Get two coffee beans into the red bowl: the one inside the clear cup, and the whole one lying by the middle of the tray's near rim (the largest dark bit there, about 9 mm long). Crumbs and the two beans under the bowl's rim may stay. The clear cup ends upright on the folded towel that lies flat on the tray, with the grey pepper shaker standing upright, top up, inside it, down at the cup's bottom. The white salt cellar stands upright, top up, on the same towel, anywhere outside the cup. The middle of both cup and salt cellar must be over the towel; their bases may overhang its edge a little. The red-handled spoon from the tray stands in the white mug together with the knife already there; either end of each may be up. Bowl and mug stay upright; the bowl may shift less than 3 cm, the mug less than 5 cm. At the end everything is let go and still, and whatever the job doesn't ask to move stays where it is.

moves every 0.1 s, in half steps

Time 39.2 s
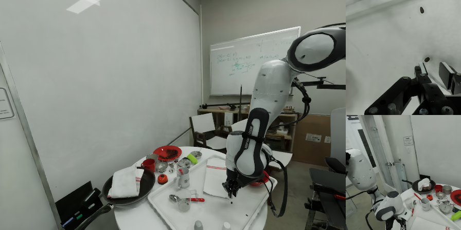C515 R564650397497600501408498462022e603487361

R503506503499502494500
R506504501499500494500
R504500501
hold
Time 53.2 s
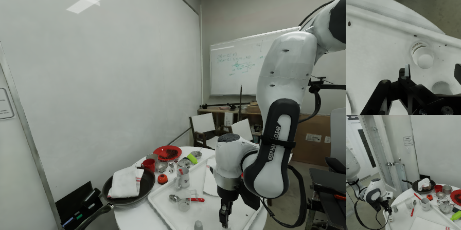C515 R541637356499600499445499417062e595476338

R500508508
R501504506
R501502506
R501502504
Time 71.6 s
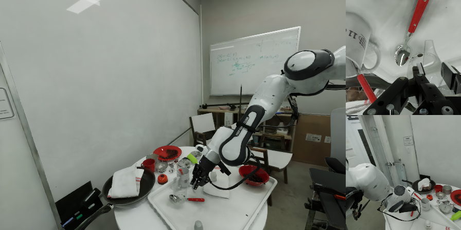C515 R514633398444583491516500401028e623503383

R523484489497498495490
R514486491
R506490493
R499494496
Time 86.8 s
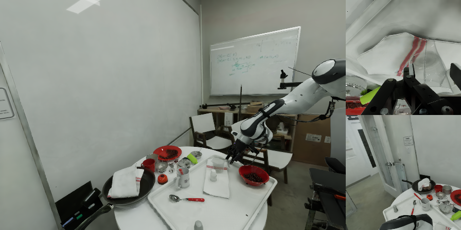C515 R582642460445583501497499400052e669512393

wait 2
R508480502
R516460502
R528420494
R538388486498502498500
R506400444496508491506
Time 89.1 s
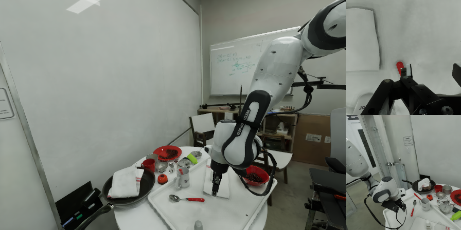C515 R537630386483599501464495407058e602476351

R387508391498522481500
R389516393498522481500
R388526397498520481500
R403538419500518484500
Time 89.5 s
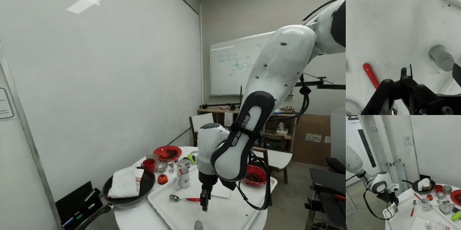C515 R522629365495600499454496411058e593478334

R417548438501516488500
R441546470504510493500
R459540493503508497500
R470530506504504499500
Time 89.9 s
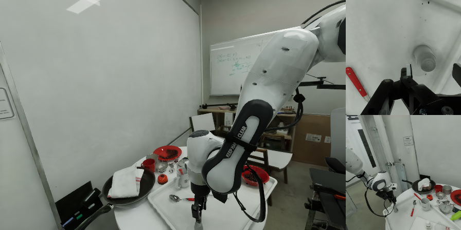C515 R517633359499600499451498413058e588483329

R475522509
R476516505
R475516501
R478514497
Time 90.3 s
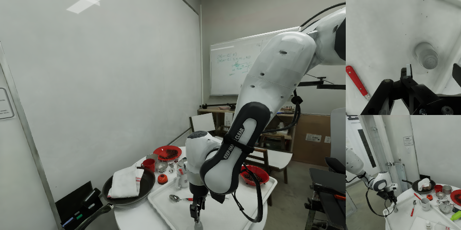C515 R515634360499600499450499414058e588484329

R484512498
R492508500
R498504502
hold
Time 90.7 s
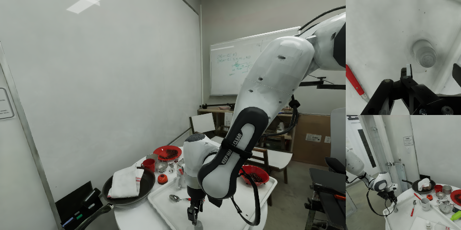C515 R513636359499600500449499414058e586487328

R503496503
R504494501
R504496499
R504496499
R504496499
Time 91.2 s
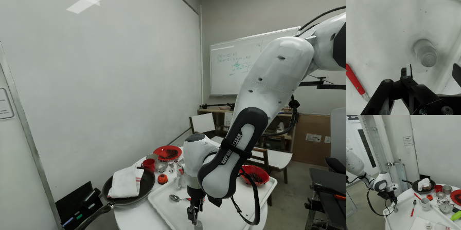C515 R513636360499600501449500414058e586487328

R504496499
R502496498
R502496498
R502496498
R502496498
R502496498
R502496498
R504496499
R504498499
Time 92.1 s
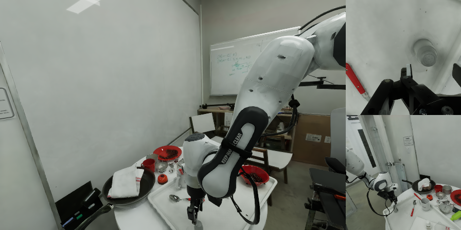C515 R513635360499600501450500414058e586487328

R504498499
hold
hold
hold
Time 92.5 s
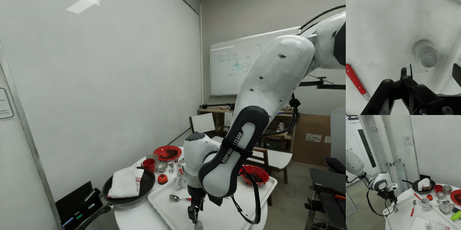C515 R514635360499600500449500414058e586486328

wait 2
R498516498
R498528498
R498544498
R498558502
R493564505
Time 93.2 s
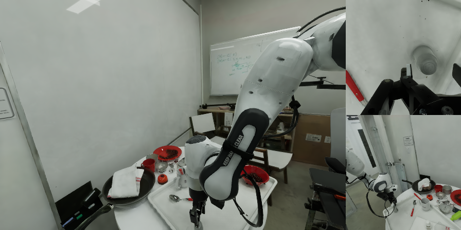C515 R516638358500600499449499414058e586487329

R486566507
R481554510
R477540509
R475528511
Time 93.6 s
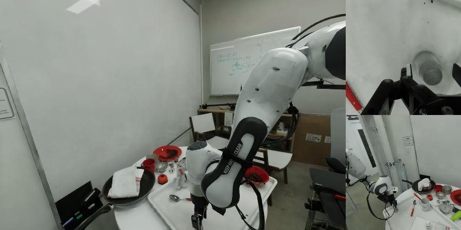C515 R517643358501600499449500414058e584491329

R475520511
R477518511
R479520510
R484520509502500502460
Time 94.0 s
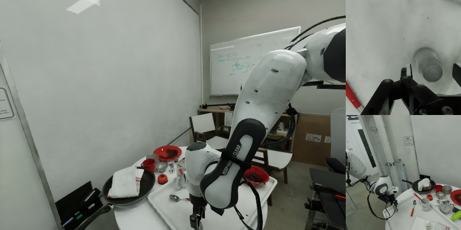C515 R515644359500600500449500414057e584492329

R488516506502500502460
R491510502500500500460
R496502501500500500460
R498496500500500500463
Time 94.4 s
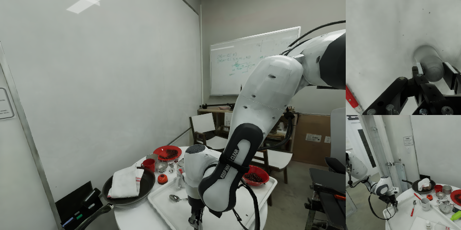C515 R513646359499600500450500414029e583495330

R502496498500500500471
R504496499500502500472
R504496499500502500472
R504474499500502500472
R504452499
R504424499
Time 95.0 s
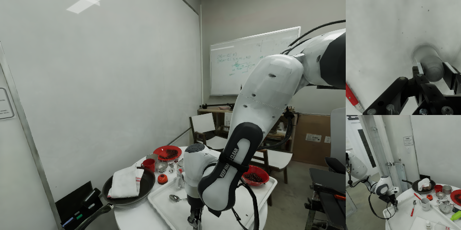C515 R512644360498600500449499414029e584494330

R509398498
R519414496
R526436492499500494490
R531462490499500494490
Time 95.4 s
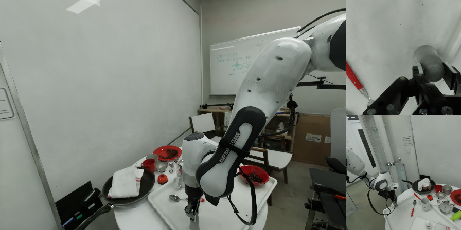C515 R510635360496600500449498414029e586487329

R531480490500498492490
R528488492499498494490
R524488493499498494490
R517486496
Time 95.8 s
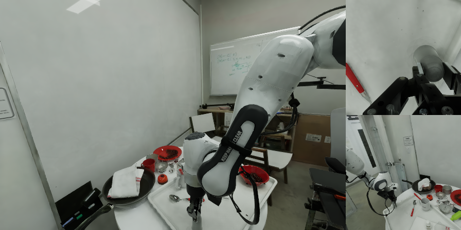C515 R513634359498600500449499414029e587486329

R513486499
R506490499
R502496500
hold
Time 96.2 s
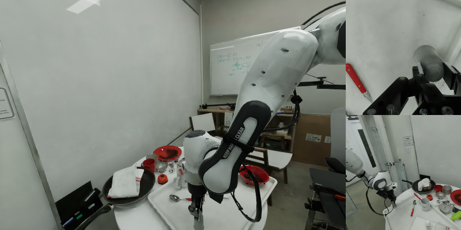C515 R514632359499600500450499414029e588484328

R498504502
R498504502
R498504502
R498504502
R498504502
R498504502
R498504502
R498504502
R498504502
R498504502
R498504502
R498504502
R496504501
R496502501
R496500501
R494500501
R494500501
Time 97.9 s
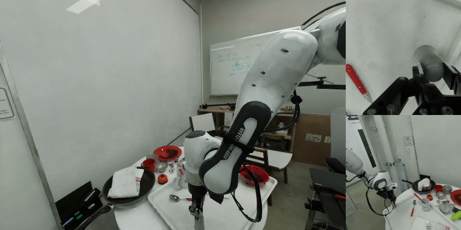C515 R514633359499600500450499414029e587484328

R496500501
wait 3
R508490518500502500490
R517480535500504500490
R534460567500508500490
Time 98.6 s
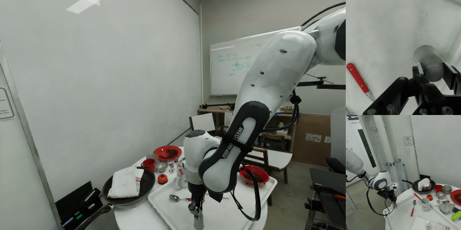C515 R515632362499600500448500414029e588484329

R551440591500510500490
R565424611498510500490
R582418617498508500490
R593424617497508497490
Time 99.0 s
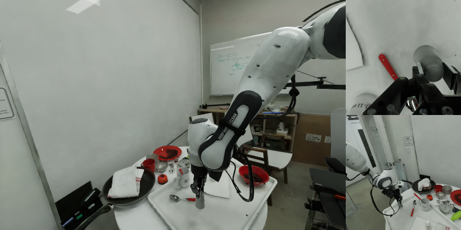C515 R519626378498600502443500418029e591481335

R597432616495508497490
R597448614495508497490
R594460613494508499490
R593470615494506499490
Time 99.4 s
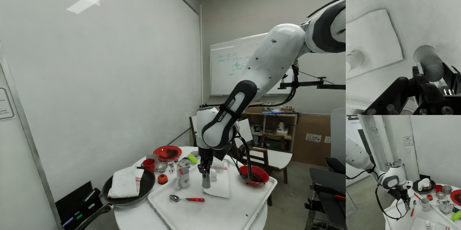C515 R533619402499600502436501423029e598476344

R589476614494506499490
R582476617494508499490
R576476619494508499490
R571480622496508501490
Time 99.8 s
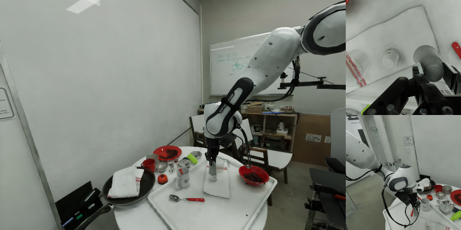C515 R547617422499600502432501427029e604476353

R568486626496508501490
R566494625496506501490
R563500623494506501490
R548506605494504501490
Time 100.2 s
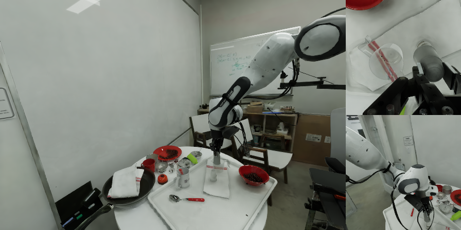C515 R558615442500600502427501431029e608479361

R538510588
R527514574
R522516566
R518516557495496503490
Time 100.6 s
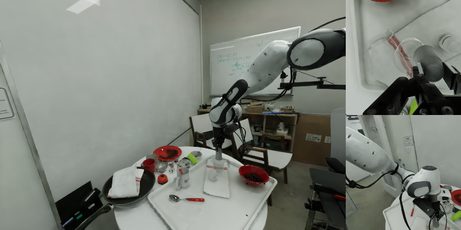C515 R565616454500600502426502433029e610484367

R517514553495496503490
R509510535495496503490
R498506516495496503490
R491516502495496503490
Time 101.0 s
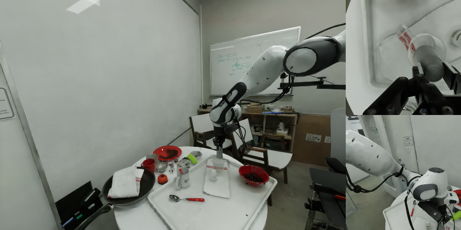C515 R568618460500600502426502433029e611489371

R487526495495494503490
R487538493495494503490
R487546493495496503490
R489552495497496505490
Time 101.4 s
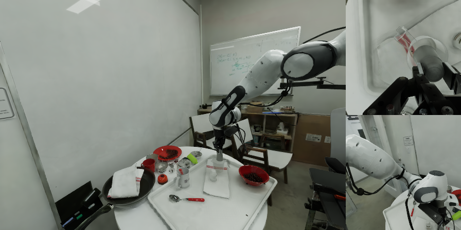C515 R568622460501600501426502432029e611491371

R488556499497496505490
R485560503499496506490
R485564505499498506490
R485564505500498508490
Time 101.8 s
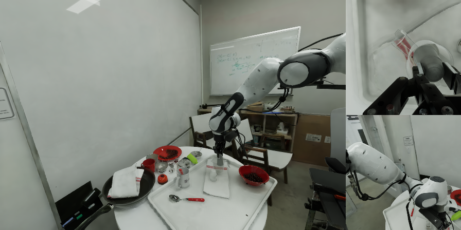C515 R568631459503600500427502432029e610497373

R485562505500498508490
R485554505500498508490
R484544507500498508490
R484536507500498508490
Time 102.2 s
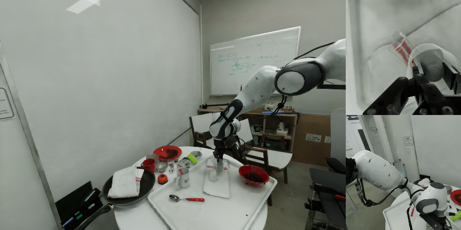C515 R569639459502600500427502432029e609503375

R484532507498498508490
R485520505498498508490
R485512505498498508490
R485504503498498508490
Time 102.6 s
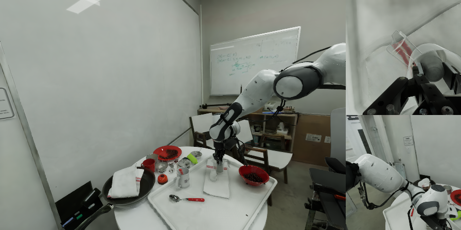C515 R568643459502600500427502432029e609507376

R485500501499498506490
R485500501499498506490
R486500499499498506490
R490500498499498506514
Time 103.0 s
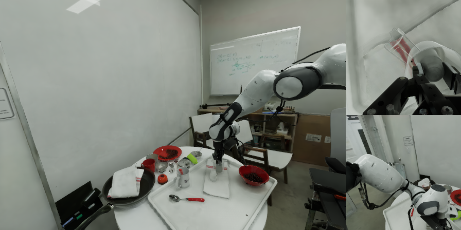C515 R567643459501600500427501432029e609507376

R494500499499498504512
R498500500500498502512
R500500502500498502506
hold
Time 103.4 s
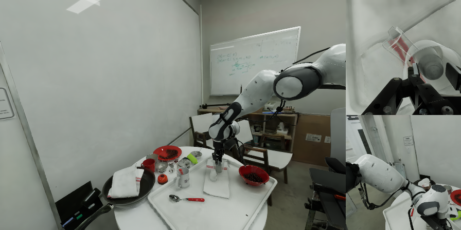C515 R566643459499600500428499431041e609507376

hold
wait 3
R500484500
R500468500
R502444498
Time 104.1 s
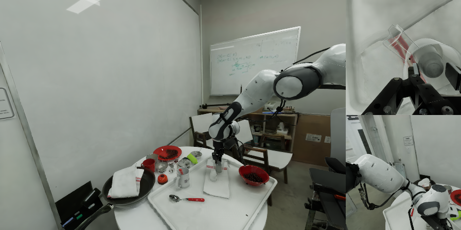C515 R566642460498600500428499431040e610507376

R503422497
R496398472502496502500
R492384445501490504500
R475410394504480511500
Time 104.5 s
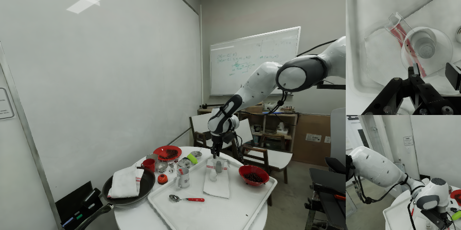C515 R562631461494600503430498429040e610499374

R457442355508470518500
R447474324510464521500
R450492312511462523500
R453496315511462523500
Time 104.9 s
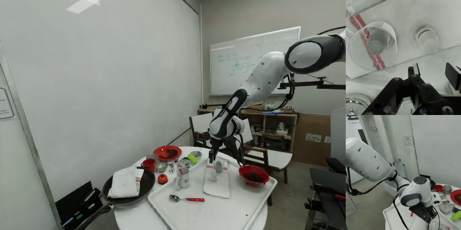C515 R549629441481598507443494418040e611488370

R456492322513462523500
R458494331513460523500
R456496339515458526500
R459520362513460525500
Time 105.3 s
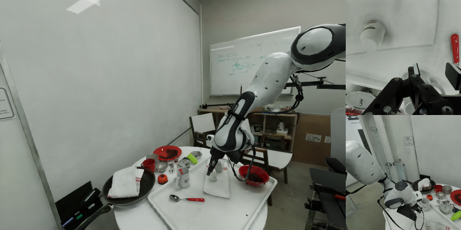C515 R539630420467594509459494409040e613485370

R460544386513460523500
R462578422513462523500
R461604444513464523500
R463606463512470521500
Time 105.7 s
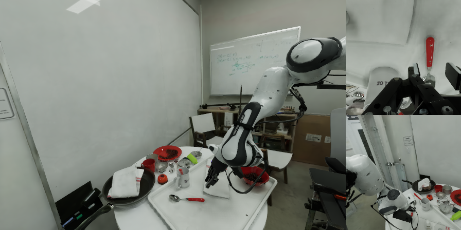C515 R532639404453588507479497402040e618496378

R461598475510476519500
R466568486505484513500
R474538490504490509500
R481514494503492505500
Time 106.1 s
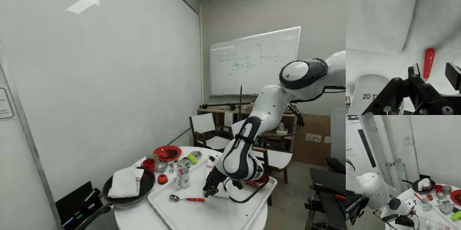C515 R529649403447585506486498401040e620510383

R487502493502494502500
R492498490502494500500
R497500487
R499504485
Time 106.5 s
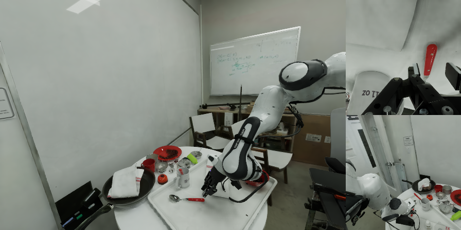C515 R527649403446584506487499401040e620511383

R503504486
R505504489
R504502493
R505500495
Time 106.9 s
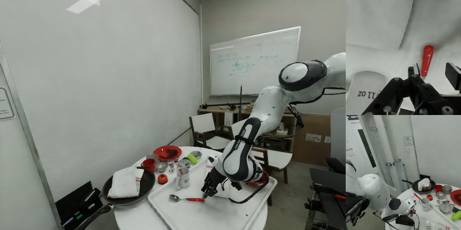C515 R527649402446584506488499401040e619512383

R504500499
R504500501
R504498501
R503498503
R502496502
R502496502
R502496502
R500496502
R500496500
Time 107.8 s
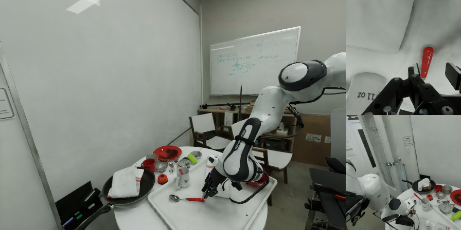C515 R528650402447584506489500401040e619511383

hold
hold
hold
hold
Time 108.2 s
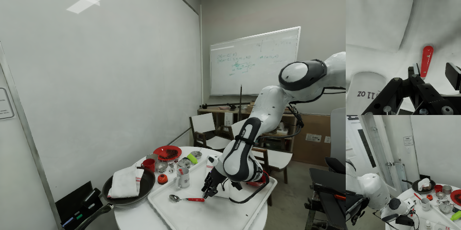C515 R528649402447584506489500401040e619511383

hold
hold
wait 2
R489514502
R479530501
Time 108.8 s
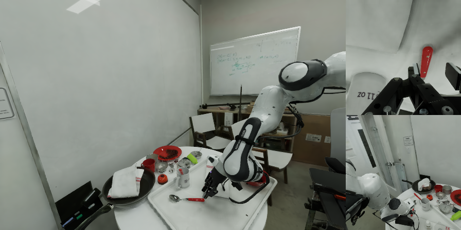C515 R528650402447585506488499401040e619511383

R469546503
R459560507
R457564509
R461564510
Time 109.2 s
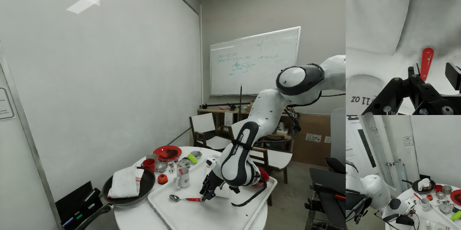C515 R524654401447585507488501401040e615515381

R471552510
R479540510
R486530509
R488524508
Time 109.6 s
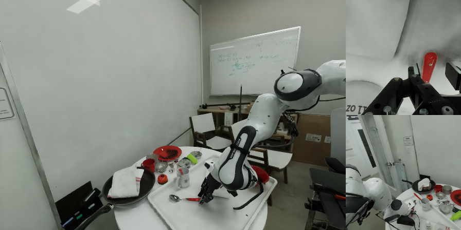C515 R522658402447585506488500401040e614519381

R490518508
R491510504
R494504501500500502460
R498502498498500502460
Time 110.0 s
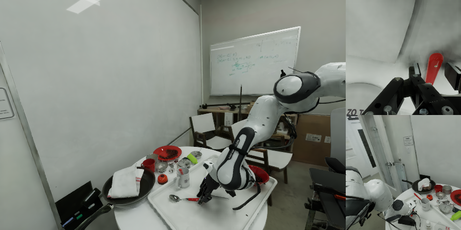C515 R521659403447584506488500401033e614521381

R501502496498500502462
R505504497498500500472
R506506493498500500481
R506506491498500500484
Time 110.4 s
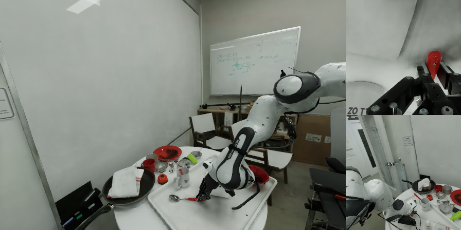C515 R520659404446584506488500401016e614521381

R506506491498500500484
R506506491498500500484
R517482489
R527458490
R553434485
R577412484
R568416489
